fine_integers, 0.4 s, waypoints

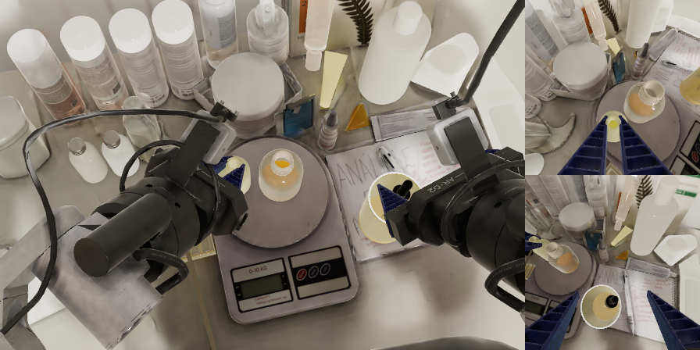R 355 -220 165, 67 23 -71, 32 -95 0, 89. L 420 -21 105, 54 -55 -64, -71 -70 0, 16. Camera 142 -5 885, 31 -6 -95, -18 -98 0
35502,-21987,16459,-27526,-4511,-11401,8938,41952,-2065,10472,23791,-9990,11104,1605

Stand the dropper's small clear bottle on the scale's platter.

35509,-21988,16448,-27531,-4510,-11396,9000,41813,-2052,10509,23766,-10029,11106,3582
